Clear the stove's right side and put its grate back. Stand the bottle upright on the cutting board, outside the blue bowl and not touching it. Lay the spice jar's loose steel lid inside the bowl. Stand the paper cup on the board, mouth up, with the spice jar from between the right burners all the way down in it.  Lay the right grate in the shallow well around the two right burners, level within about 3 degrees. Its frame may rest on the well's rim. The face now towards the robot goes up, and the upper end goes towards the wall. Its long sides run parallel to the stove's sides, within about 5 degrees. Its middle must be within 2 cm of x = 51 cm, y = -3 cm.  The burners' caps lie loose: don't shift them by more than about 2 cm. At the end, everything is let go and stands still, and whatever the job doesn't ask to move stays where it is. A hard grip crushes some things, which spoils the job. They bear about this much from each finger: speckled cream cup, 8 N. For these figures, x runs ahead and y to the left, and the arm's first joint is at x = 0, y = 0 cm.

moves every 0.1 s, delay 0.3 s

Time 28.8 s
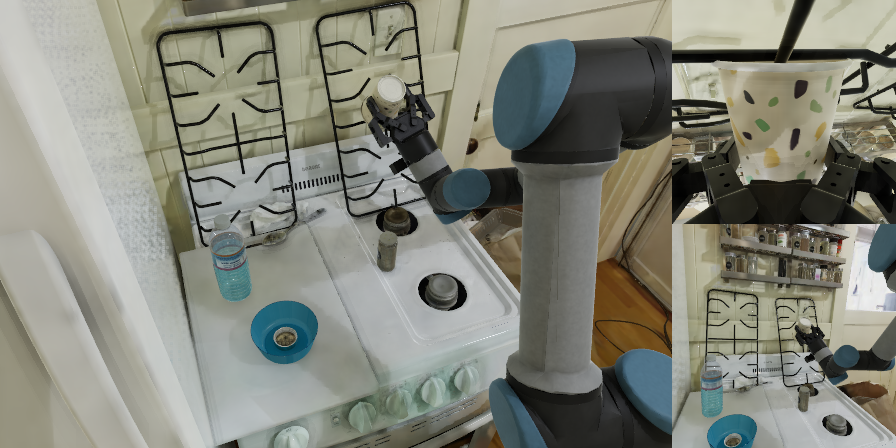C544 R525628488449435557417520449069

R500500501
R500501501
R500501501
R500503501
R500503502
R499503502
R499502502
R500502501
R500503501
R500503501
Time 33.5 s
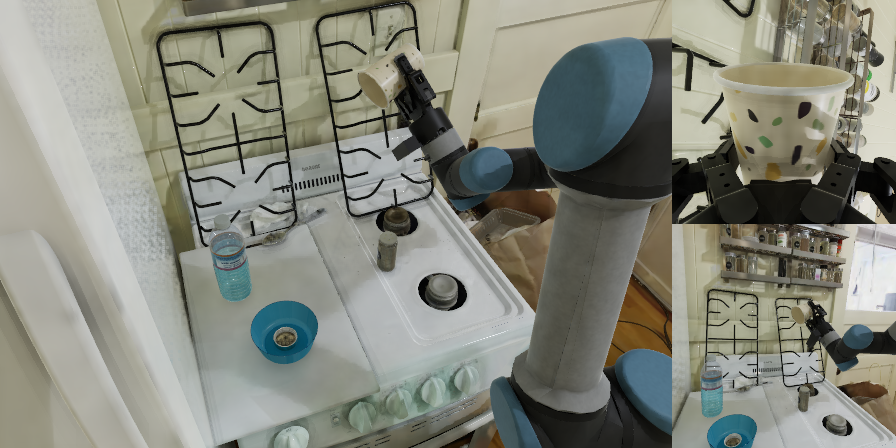C544 R527608475449435557529425440069

hold
hold
hold
R496504499497498501500
R483521497490492502500
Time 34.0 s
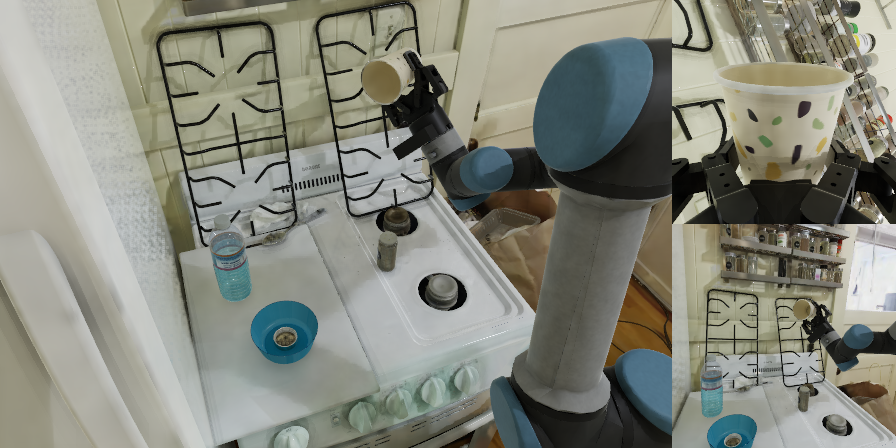C544 R528608476449436557554425463069

R465544492478484503500
R448568483467477505500
R437586470458473506500
R431599456451470507500
R430604440446470507500
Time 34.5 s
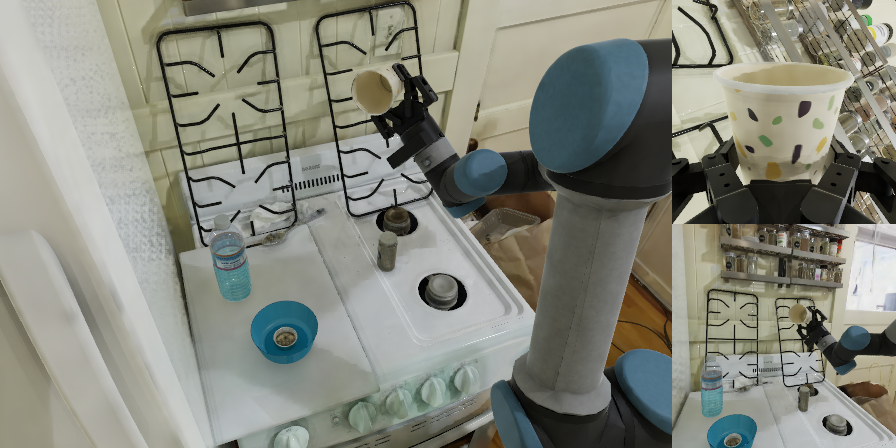C544 R517620473442447562561421490069

R435603427443472506500
R444597417444476505500
R455586416447480503500
R467570421454484501500
R478552435464489500500
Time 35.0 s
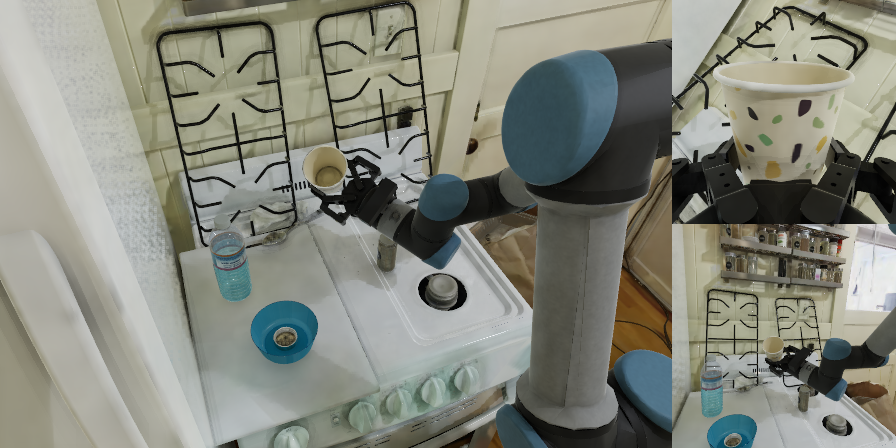C544 R488665446418491556554457573069

R488532457478493499500
R495515480490497500500
R499505495
hold
hold
